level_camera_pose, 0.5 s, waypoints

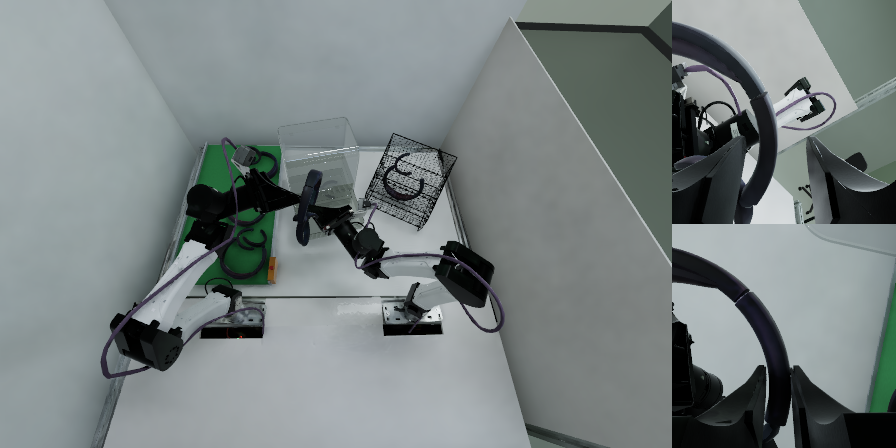R -42 663 404, -60 -22 77, -3 97 25, 15. L -77 521 348, 94 -23 26, -6 -84 -55, 41. Camera 964, 3 88 47, 100 -4 0
R490666351440478577497597525015 L481630337594477526494416445041

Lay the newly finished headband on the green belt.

R490665351441478578497597525000 L486632337594477526495417445036
